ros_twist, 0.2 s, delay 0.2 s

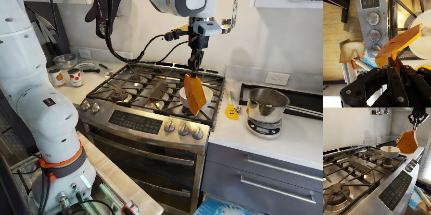R 516 -140 295, -5 3 -100, 96 29 -4, 9. Camera -70 -522 633, 58 57 -59, 68 -73 -3

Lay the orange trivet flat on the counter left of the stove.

twist: {linear: {x: -0.043, y: 0.142, z: -0.006}, angular: {x: -0.01, y: 0.00, z: 0.00}}
gripper: {position: 0.000}
